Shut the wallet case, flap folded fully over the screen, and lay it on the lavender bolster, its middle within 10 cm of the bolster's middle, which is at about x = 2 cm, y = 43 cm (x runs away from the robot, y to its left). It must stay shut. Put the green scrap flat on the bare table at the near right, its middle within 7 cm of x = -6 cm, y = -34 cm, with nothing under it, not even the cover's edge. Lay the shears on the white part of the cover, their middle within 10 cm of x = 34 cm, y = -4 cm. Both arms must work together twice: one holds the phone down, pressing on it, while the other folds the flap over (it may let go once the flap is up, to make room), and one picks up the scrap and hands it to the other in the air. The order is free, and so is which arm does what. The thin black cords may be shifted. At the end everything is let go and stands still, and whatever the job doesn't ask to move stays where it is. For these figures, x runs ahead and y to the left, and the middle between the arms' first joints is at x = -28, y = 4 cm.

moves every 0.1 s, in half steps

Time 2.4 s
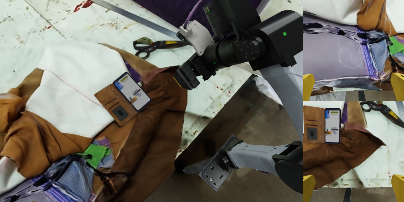C568 R526616322466588533569500572093 L429616226467588534572500569093

L513514526505502493491
L525526549510504487491
L534536570516504482495
L536534582522504480490
L535530587526502479490
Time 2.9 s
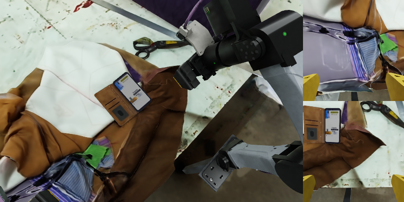C568 R526616322466588533569500572093 L435623234476590537574492567078

L535526590529502479495
L537528593529504479491
L537528596531504478491
L537528596529504476495
R481522508497500503484 L536526595529502476490
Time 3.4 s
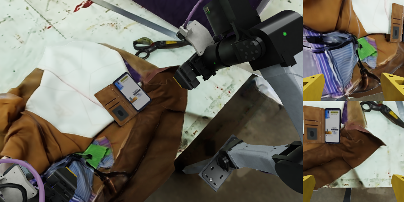C568 R526617322466588533569500572090 L442632249489587548573475563065

R462544513495498504484 L535524593528504477490
R445562521492498506492 L536522592528504477495
R448548522495498507500 L528512575525504483500
R443544525495500509484 L529512574525504483491
R438546525494500512484 L532514577526504481491
